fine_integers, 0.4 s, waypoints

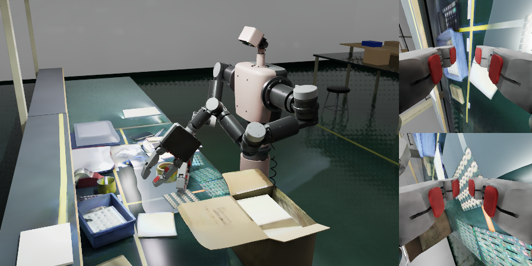R 471 158 29, 41 69 -60, -31 -52 -80, 28. L 628 224 141, 69 -1 -73, -73 2 -69, 50. Camera 908 1615 865, -32 -88 -34, -94 34 0
47142,15818,2882,-21581,5872,-2938,2824,62766,22409,14138,-17550,18004,-7061,5007

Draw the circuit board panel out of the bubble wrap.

42715,13598,2682,-22206,4860,-2285,3011,62833,22108,14077,-17550,17908,-7179,4963
